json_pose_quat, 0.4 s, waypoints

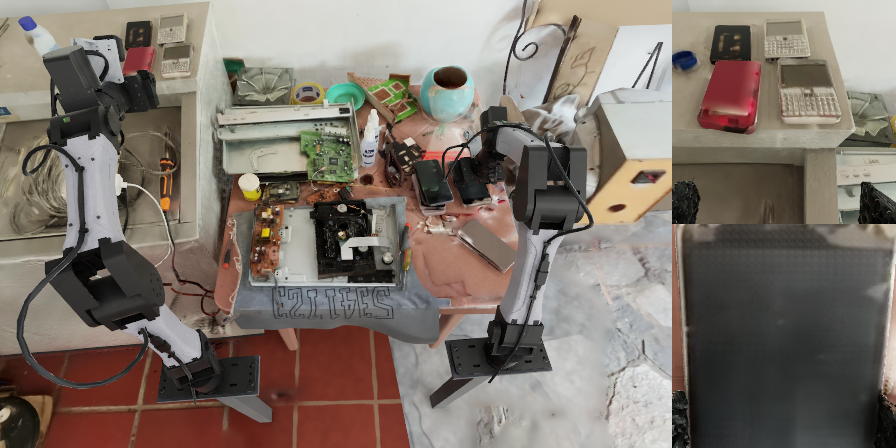R 459 -361 17, 25 2 -97, 5 -100 -1, 81. L 494 398 381, 93 -1 -36, -1 -100 1, 75. Camera -189 33 895, 53 -2 -85, -7 -100 -2
{"right": {"position": [0.459, -0.361, 0.017], "rotation": [0.008, -0.992, -0.024, -0.124], "gripper": 0.081}, "left": {"position": [0.494, 0.398, 0.381], "rotation": [0.006, 0.825, 0.001, 0.565], "gripper": 0.075}}

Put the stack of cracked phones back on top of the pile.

{"right": {"position": [0.402, -0.359, 0.083], "rotation": [0.020, -0.985, -0.117, -0.122], "gripper": 0.068}, "left": {"rotation": [0.007, 0.825, 0.000, 0.566], "gripper": 0.076}}
